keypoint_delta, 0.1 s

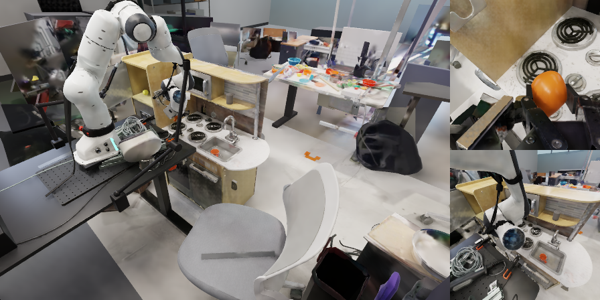R -302 731 1362, -21 67 71, 97 22 9, 45. Camera 903, 0 60 80, 100 -1 0

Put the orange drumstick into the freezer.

R460484495534495513457477508
